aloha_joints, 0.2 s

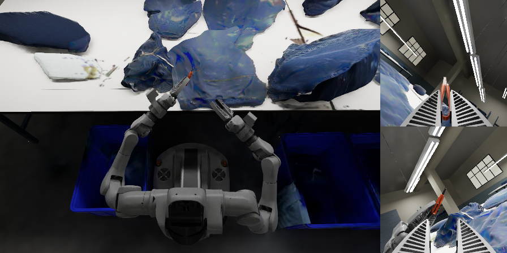R joints -99 -24 28 -136 81 -42 22, 495 -135 123, 67 69 29, 72 -49 -49, 46. L joints 71 37 7 -125 -96 21 2, 598 15 185, 65 -68 32, -69 -37 62, 15. Camera -154 -37 990, 51 3 -86, 1 -100 -3
[1.241, 0.641, 0.126, -2.186, -1.677, 0.362, 0.035, 0.12, -1.723, -0.413, 0.496, -2.370, 1.419, -0.727, 0.382, 0.38]

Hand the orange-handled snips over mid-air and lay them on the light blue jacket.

[1.204, 0.531, 0.191, -2.092, -1.708, 0.320, -0.075, 0.00, -1.420, -0.483, 0.365, -2.143, 1.641, -0.833, 0.275, 0.38]
